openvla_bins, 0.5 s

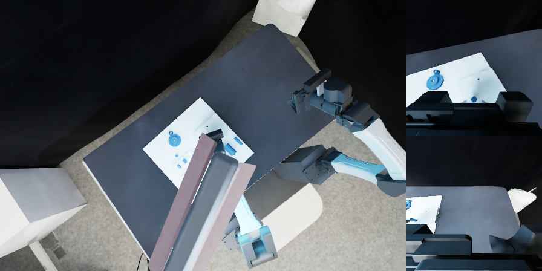R 372 -151 871, -44 -49 75, 80 -60 8, 74. L 33 32 999, -25 -61 75, 94 -34 4, 36. Camera 1075, 0 -13 -99

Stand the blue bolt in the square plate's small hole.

128 128 128 128 128 128 255 129 128 129 129 128 128 126
